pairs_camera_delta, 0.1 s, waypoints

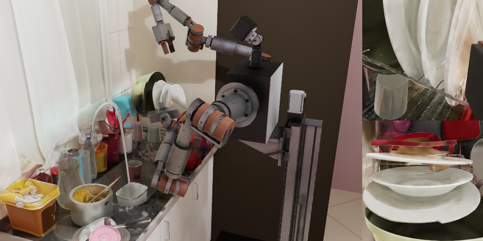R -64 -381 2190, 31 94 16, -38 27 -88, 72. L -98 -51 2072, -12 -22 97, 98 -20 7, 43. Camera 953, 0 -94 -34

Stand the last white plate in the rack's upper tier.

R: position x=+0 y=+0 z=+0 rotation rx=+0.2 ry=-0.3 rz=+0.0 grip=+1 | L: position x=+1 y=+0 z=+1 rotation rx=+0.2 ry=-0.1 rz=+0.3 grip=-1
